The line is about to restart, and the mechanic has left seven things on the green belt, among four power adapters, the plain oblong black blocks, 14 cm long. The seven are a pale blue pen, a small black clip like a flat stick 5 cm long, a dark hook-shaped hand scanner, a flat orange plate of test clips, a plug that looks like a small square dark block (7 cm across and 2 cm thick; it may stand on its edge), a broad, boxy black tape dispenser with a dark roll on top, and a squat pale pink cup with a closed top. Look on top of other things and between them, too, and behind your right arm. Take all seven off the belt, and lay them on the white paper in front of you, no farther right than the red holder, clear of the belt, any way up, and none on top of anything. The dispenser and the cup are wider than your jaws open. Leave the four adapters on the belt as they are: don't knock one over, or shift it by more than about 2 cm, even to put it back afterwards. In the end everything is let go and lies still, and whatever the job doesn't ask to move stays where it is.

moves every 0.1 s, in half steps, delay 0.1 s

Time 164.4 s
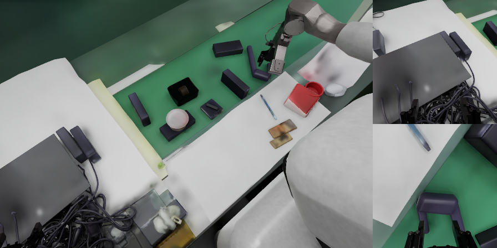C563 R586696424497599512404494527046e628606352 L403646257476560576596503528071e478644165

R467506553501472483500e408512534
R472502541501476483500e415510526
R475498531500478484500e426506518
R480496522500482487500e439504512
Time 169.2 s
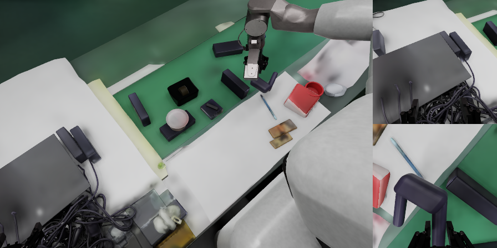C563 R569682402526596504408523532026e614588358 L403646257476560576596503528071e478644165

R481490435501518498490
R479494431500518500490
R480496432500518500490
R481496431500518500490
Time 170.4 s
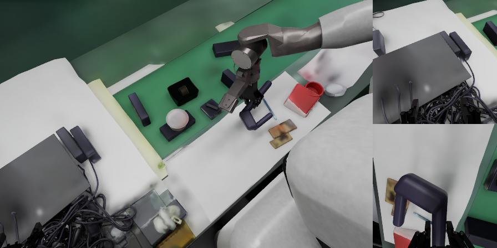C563 R558682360526596493432523570026e613583357 L403646257476560576596503528071e478644165

R483520429499516502490
R484522428500516500490e477504507
R484526428498514499490e470508509
R487530433498512499490
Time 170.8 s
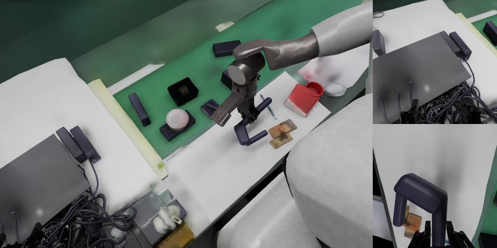C563 R554686348524597490440523577026e610586358 L403646257476560576596503528071e478644165

R488538436498512499490
R488544436498512499490
R490554443496512499490
R492558450496510499490
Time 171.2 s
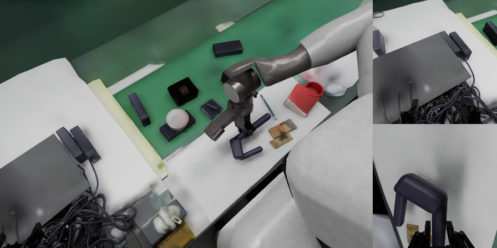C563 R551693337523597488448522582026e605592360 L403646257476560576596503528071e478644165

R497558466498508499490e476540504
R499556476498508499490e477530502
R503540490
R505524494
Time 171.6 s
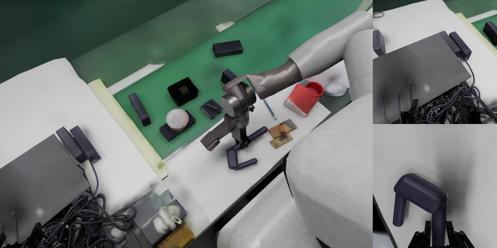C563 R550704332522597487453523585026e602600361 L403646257476560576596503528071e478644165

R501512496498498499514
R501510496498498499513
R501508496500498500510
hold
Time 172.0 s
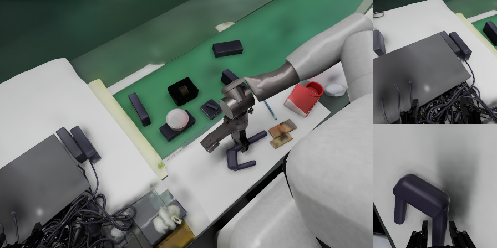C563 R550706331523596486453523585036e601601361 L403646257476560576596503528071e478644165

hold
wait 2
R499478504
R497456507
R484448529503506503500e500446500
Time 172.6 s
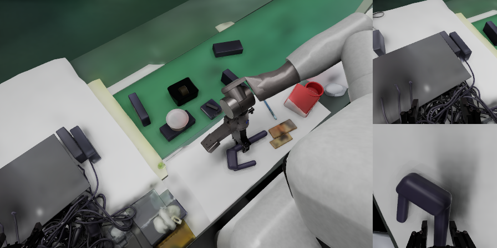C563 R550702331523596485453524585037e601598361 L403646257476560576596503528070e478644165

R479452542505510504500e498444499
R483470537506506502500
R490488515
hold
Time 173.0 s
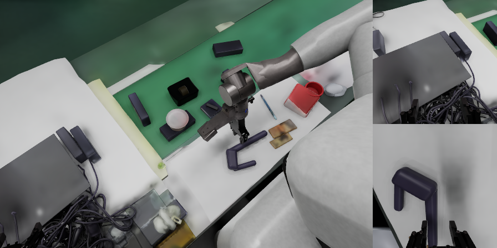C563 R548696336521597487456522587037e601592361 L403646257476560576596503528070e478644165

hold
hold
R497500503500502503500e503500500
R489502504501504506500e506500499
R479504506500508510500e506502499
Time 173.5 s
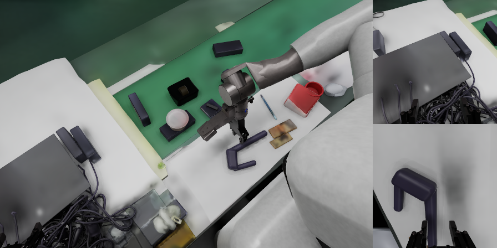C563 R547696337520597487457521588037e601592361 L403646257476560576596503528070e478644165

R467508509499514514500e508504499
R458508517499520517500e508504499
R451508522500524518500e511506499
R445508530502530523500e511506499
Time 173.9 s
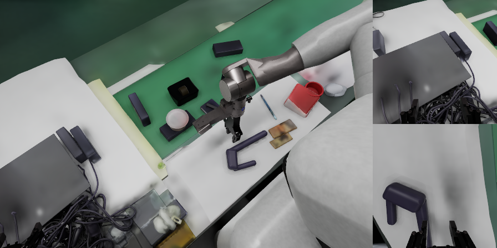C563 R540698339508598485465517592037e603592360 L403646257476560576596503528070e478644165

R443506539504536524500e514506499
R447504552505540522500e515506497
R452502562506544521500e514508499
R462500569507548516500e514508499
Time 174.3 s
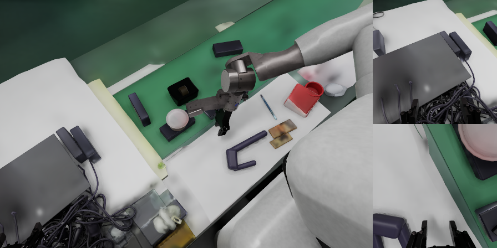C563 R528698347489599488488510599037e605593360 L403646257476560576596503528070e478644165

R472498575510548513500e514506499
R483498579510548510500e514506499
R496500574509548508500e514506499
R507502570507544503500e513506497
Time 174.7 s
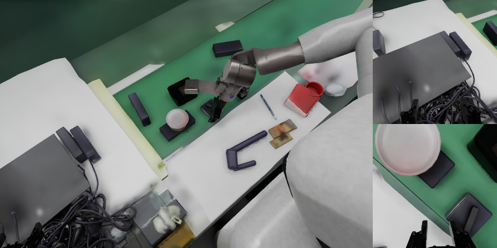C563 R523698362478598501521504598037e608594360 L403646257476560576596503528070e478644165

R515502561506538502500e513504497
R517500552506534499500e510504498
R517502537504526498500e507502498
R509502520503514500500e506502499
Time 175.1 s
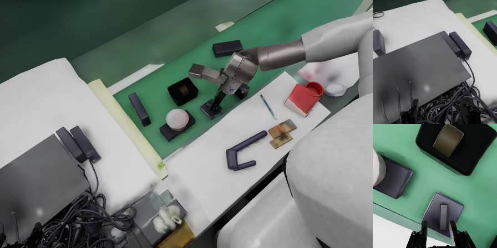C563 R526698374479597511545500589037e610595359 L403646257476560576596503528070e478644165

R506502508e504500498
R503502503
hold
hold
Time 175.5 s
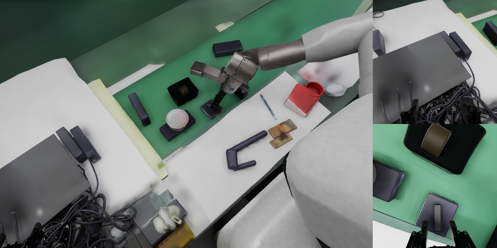C563 R527698375479597512549499587037e610595359 L403646257476560576596503528070e478644165

hold
R499510502
R499522502
R501528498
R501526498498498499500
R501520498
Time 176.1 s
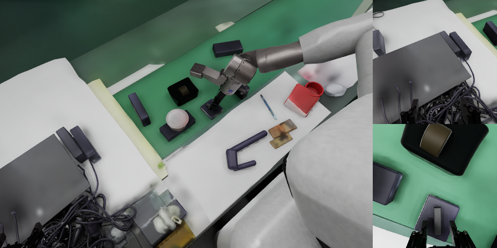C563 R526702376479597512549500587037e609596360 L403646257476560576596503528070e478644165

R503516500
R501512498500500500469
R501508498500500500469
R501504498500500500473
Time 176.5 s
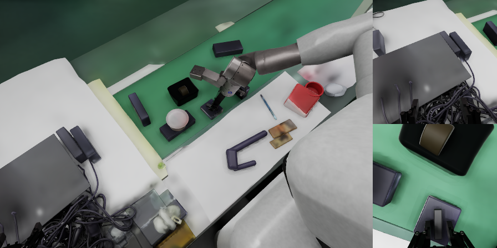C563 R526704376479597512549500587020e608597360 L403646257476560576596503528070e478644165

R503504500500500500488
R502502501500500500488
R501502498500500500488
hold
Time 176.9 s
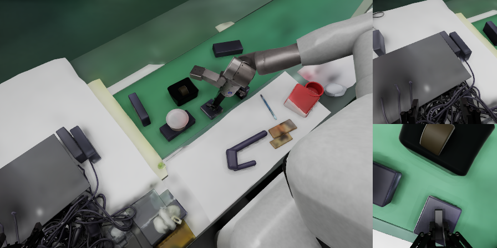C563 R526704376479597512549500587013e608597360 L403646257476560576596503528070e478644165

R504486495
R506472492
R501474496
R494486501
R497494500
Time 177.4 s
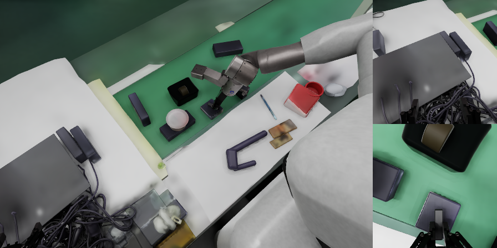C563 R527701375479597512549500587013e610596359 L403646257476560576596503528070e478644165

R497496500
R497496500
R497496500
R497496500
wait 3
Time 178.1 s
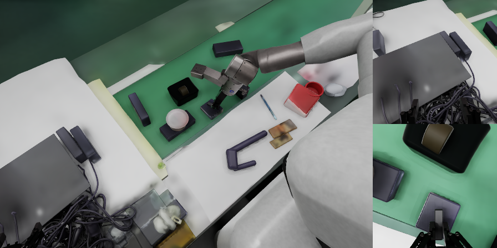C563 R527701375479597512549500587013e610596359 L403646257476560576596503528070e478644165

hold
R510490478
R520480457
R524484442
R527492442
R530504437
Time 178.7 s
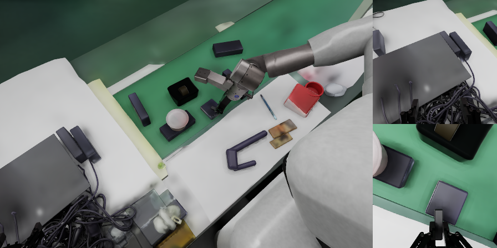C563 R530698367479597512549499587013e615596358 L403646257476560576596503528070e478644165

R529508439
R527524442
R526538446
R522548464498498499490
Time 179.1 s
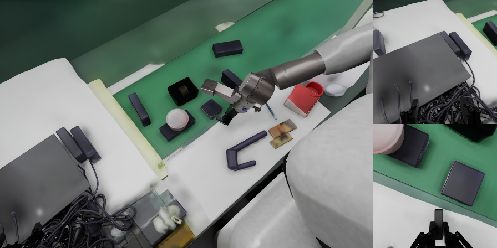C563 R535700356478597513549500587013e619597357 L403646257476560576596503528070e478644165

R515550479
R508538491
R504524495
R503512500498500499516e503514500
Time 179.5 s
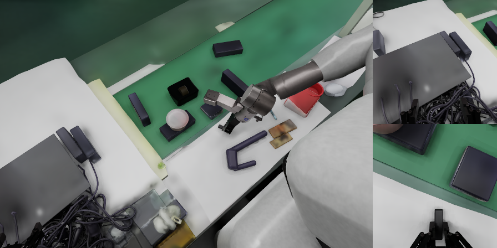C563 R537708352478597512548500588012e618600357 L403646257476560576596503528070e478644165

R503506500500500500516e505512497
R502504501500500500513
hold
hold
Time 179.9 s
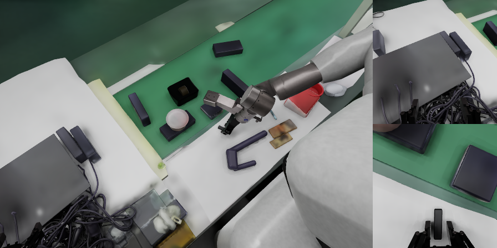C563 R537708352478597512548500588026e618601357 L403646257476560576596503528070e478644165

hold
hold
R498480509500502500540
R493458518499504502540
R483444537499510507532
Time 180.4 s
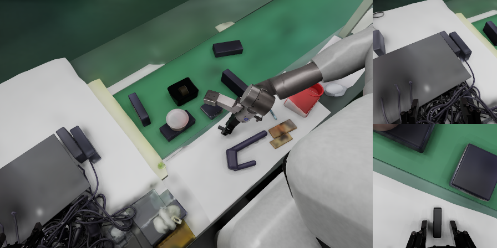C563 R538707352479597511548500588047e619601357 L403646257476560576596503528070e478644165

R478446549500516510513
R487468536502512507500
R495488516
hold
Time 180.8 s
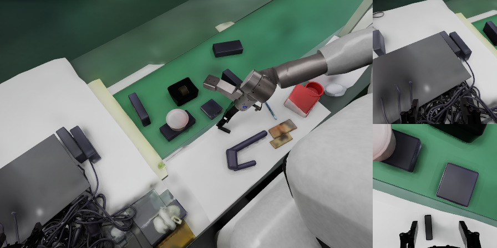C563 R535699359476596513554503584069e622598356 L403646257476560576596503528070e478644165

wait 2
R484502533495516509500e500504500
R456502598490548528500e499510502
R455502628492558532500e497512500
R483502579499532514500e497508500
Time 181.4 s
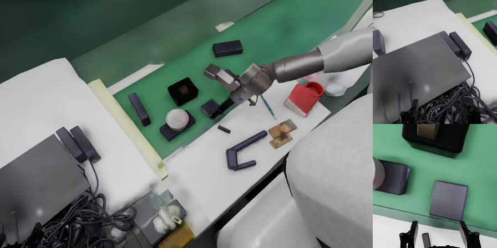C563 R528699374465592516572516567069e621599356 L403646257476560576596503528070e478644165

R498504519500508503500
R498502496
hold
hold
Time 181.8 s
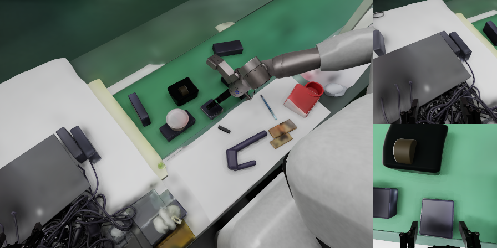C563 R528699376464592517574517565069e621600356 L403646257476560576596503528070e478644165

hold
R498512499
R500524497
R501530498
R504530498
R498520496
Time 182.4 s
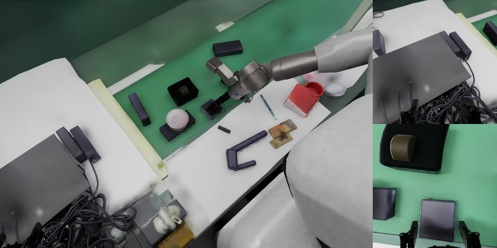C563 R527703376464592517574517565069e620601356 L403646257476560576596503528070e478644165

R495512493
R492506494
R493504497501502496500
R494506498502502494500
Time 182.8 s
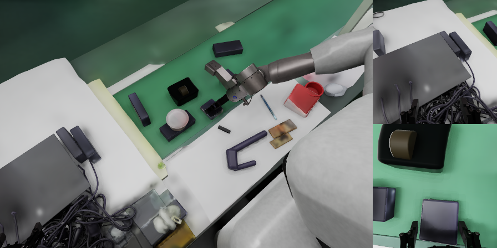C563 R526705375465592517575517565069e618602357 L403646257476560576596503528070e478644165

R493508497505502494500
R495512496504502495500
R495512493503502497500
R497512497502502494500
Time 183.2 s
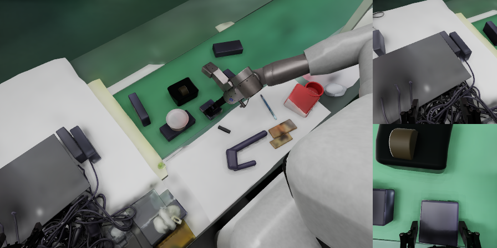C563 R525706375468592521576512564069e614603358 L403646257476560576596503528070e478644165

R497512497503502493500
R497510497506504492500
R498508499506504492500
R498506496502502494460
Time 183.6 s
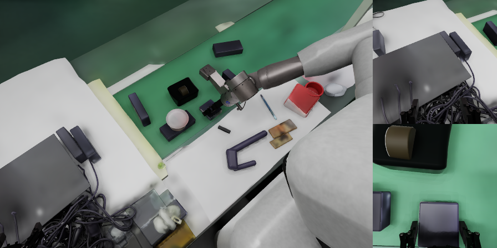C563 R525708375473593525578506562069e611604359 L403646257476560576596503528070e478644165

R498504499500500497460
R500502500500500500460
R501502498500500500460
R501502498500500500460
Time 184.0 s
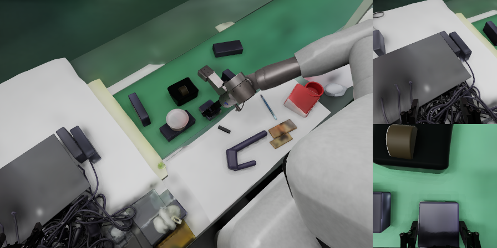C563 R524708374474593526578505562068e609604359 L403646257476560576596503528070e478644165

R501488498
R501472498
R496456492500498500490
R490450484502494501490
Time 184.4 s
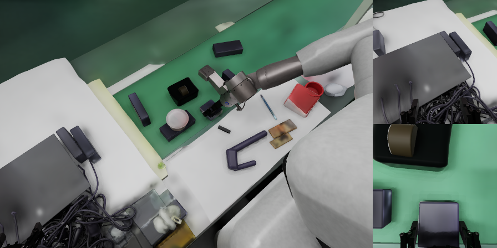C563 R525706373475594525578504562068e610603359 L403646257476560576596503528070e478644165

R492466488
R494484498
R497494503
R499496502
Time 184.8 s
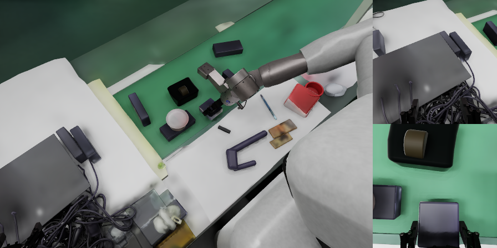C563 R524701371474593525577504564068e611601359 L403646257476560576596503528070e478644165

R497496503
R497496503
R499496502
hold
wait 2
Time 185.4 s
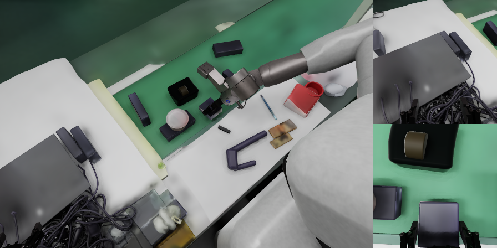C563 R524700372474593525577504564068e611601359 L403646257476560576596503528070e478644165

hold
R495488475500496500490
R488474451500492500490
R481474435499488502490
R479480431500486500490
R481488428500484500490
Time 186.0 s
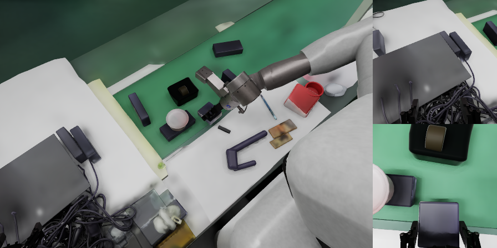C563 R522697363473593523573504568068e611600359 L403646257476560576596503528070e478644165

R480490427499484502490
R480494430500484500490
R480496427500482500490e476518504
R482500424499482502490e475520503
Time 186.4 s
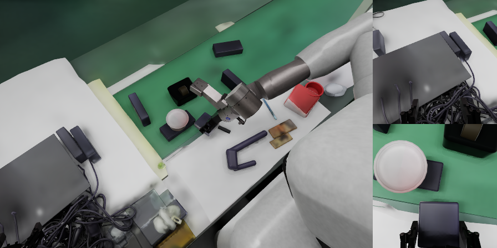C563 R518694349471593521565504576068e606600360 L403646257476560576596503528070e478644165

R483504422497482500490
R485506423498482499490
R484506425500484500490
R484508425500484500490
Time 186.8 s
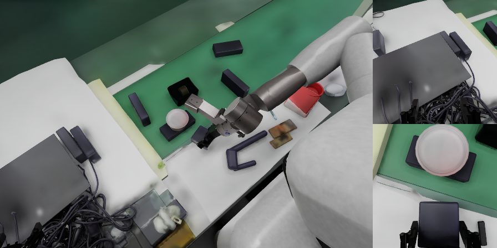C563 R515695335468593517556504583068e599603361 L403646257476560576596503528070e478644165

R484510425500484500490
R484514425500484500490
R484518425498484499490
R486530429498486499490
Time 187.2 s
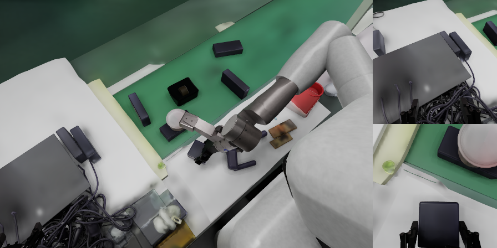C563 R511696321466593514547504588068e590606361 L403646257476560576596503528070e478644165

R486540435498488499490
R494550457498492499490
R499554476
R502540491e478506495
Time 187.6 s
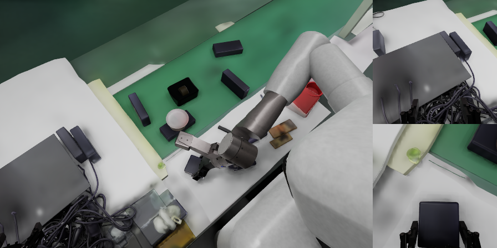C563 R509703311465593511541504591068e580611359 L403646257476560576596503528070e478644165

R503522493e481494498
R499506502500498500514
hold
hold
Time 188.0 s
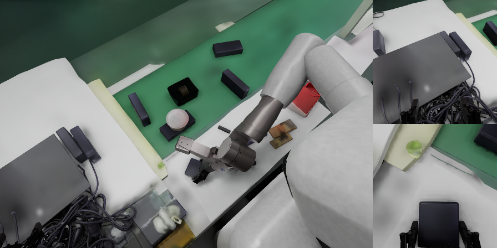C563 R509707310466593510540505591069e578612358 L403646257476560576596503528070e478644165

hold
hold
hold
R501474506
R500448513
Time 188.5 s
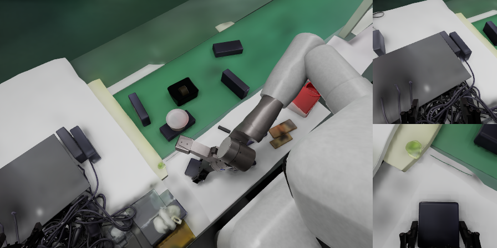C563 R509707310466594510540505591069e579611359 L403646257476560576596503528070e478644165

R494426539502494510460
R491422562506488518460
R494428570506490518460
R497436564506490515460
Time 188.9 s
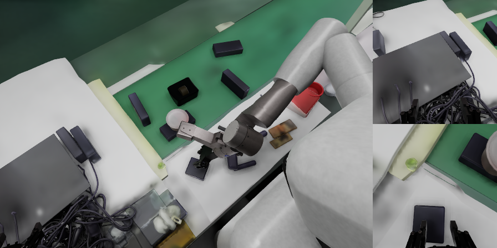C563 R508694318459591510534506594034e588603361 L403646257476560576596503528070e478644165

R497462539504496508472
R500484516500500503488
hold
hold
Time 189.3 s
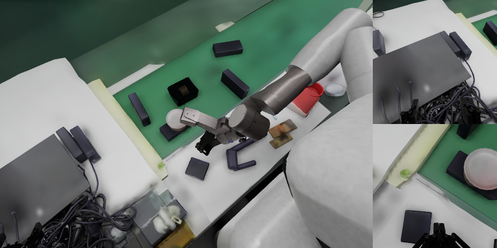C563 R508688325454588510531506595000e597598361 L403646257476560576596503528070e478644165

hold
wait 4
R495500503500500503500e503502500
R484498520501500508500e513502500
R470496543502500517500e527504499
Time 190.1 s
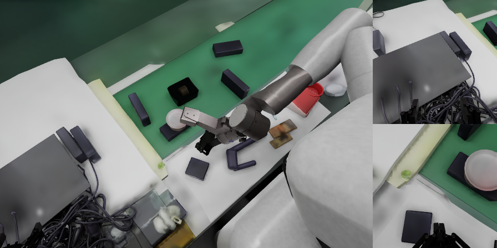C563 R507687325452587509530506595000e599598361 L403646257476560576596503528070e478644165

R466496568502500523500e542506496
R470496581504496524500e552508493
R481498593508494522500e556508491
R496502594510492519500e557508487
